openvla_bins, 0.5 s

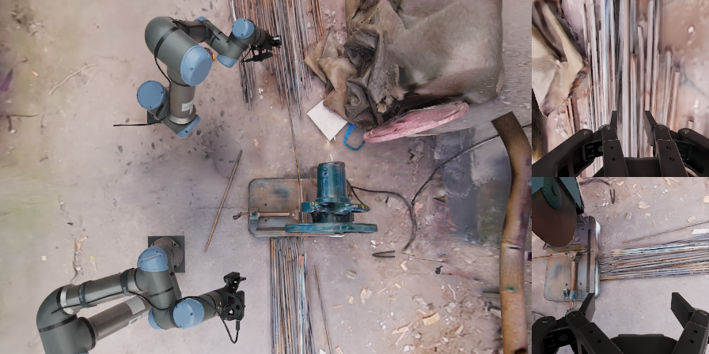R -76 393 1461, 48 3 88, -2 100 -2, 87. L 39 -578 1896, 43 -4 90, -89 14 43, 32. Camera 2009, -3 -2 -100

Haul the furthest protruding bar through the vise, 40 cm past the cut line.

128 128 128 128 128 128 255 124 67 132 126 119 128 94
